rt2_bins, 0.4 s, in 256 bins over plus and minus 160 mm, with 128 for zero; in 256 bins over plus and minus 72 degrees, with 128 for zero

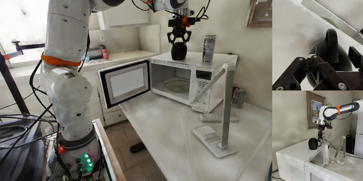R 677 220 400, 12 12 -99, -74 68 0, 56. Camera 48 -470 535, 37 83 -42, 90 -44 -8

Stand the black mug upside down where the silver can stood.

0 128 128 128 128 128 128 212
